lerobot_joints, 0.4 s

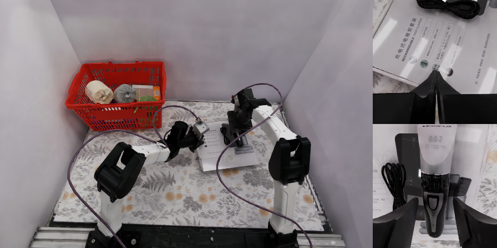R joints 11 125 112 -55 0 1, 471 -217 96, 36 6 -93, 16 -99 -1, 52. L joints -34 116 68 22 24 12, 414 -45 81, 46 -79 -39, -87 -50 -2, 0. Camera -86 41 858, 62 -1 -79, 2 -100 2
{"right_j1.pos": 11.0, "right_j2.pos": 124.8, "right_j3.pos": 111.6, "right_j4.pos": -55.4, "right_j5.pos": -0.4, "right_j6.pos": 1.2, "right_grip.pos": 61, "left_j1.pos": -34.4, "left_j2.pos": 116.1, "left_j3.pos": 68.0, "left_j4.pos": 21.9, "left_j5.pos": 24.1, "left_j6.pos": 11.7, "left_grip.pos": 0}

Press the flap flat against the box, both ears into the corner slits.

{"right_j1.pos": 13.9, "right_j2.pos": 109.0, "right_j3.pos": 98.5, "right_j4.pos": -48.8, "right_j5.pos": 2.3, "right_j6.pos": 3.3, "right_grip.pos": 60, "left_j1.pos": -34.4, "left_j2.pos": 116.2, "left_j3.pos": 67.8, "left_j4.pos": 20.3, "left_j5.pos": 24.6, "left_j6.pos": 12.0, "left_grip.pos": 0}
